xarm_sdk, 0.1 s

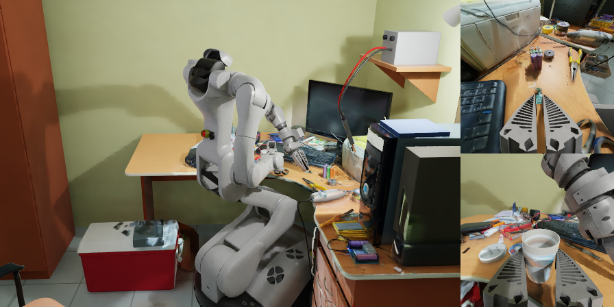R 151 121 51, 55 76 -35, 81 -59 0, 78. L 291 -26 18, 8 -64 -76, -99 -13 0, 17. Base. Camera -1289 -1385 848, 58 74 -34, 78 -62 0
right.set_servo_cartesian([150.6, 120.9, 51.3, -179.7, -69.7, 53.8])
right.set_gripper_position(553)
left.set_servo_cartesian([290.9, -25.7, 17.5, 179.8, -40.5, -82.5])
left.set_gripper_position(118)
base.move(0.0, 0.0, 0.0)

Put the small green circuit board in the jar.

right.set_gripper_position(266)
left.set_servo_cartesian([291.8, -24.5, 17.5, 179.8, -40.5, -82.5])
left.set_gripper_position(63)
